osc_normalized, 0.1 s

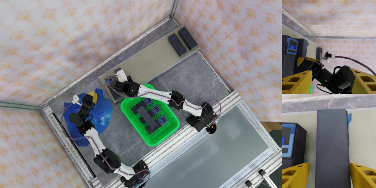R 516 -48 102, 56 -11 -82, -21 -98 0, 55. L 545 147 224, 39 -92 -4, 3 -3 100, 51. Camera 241 35 1424, 10 -9 -99, -66 -75 0

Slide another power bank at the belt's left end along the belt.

[-0.002, 0.002, 0.002, 0.000, 0.000, 0.000, -0.17, 0.000, 0.000, 0.000, 0.000, 0.000, 0.000, -0.12]
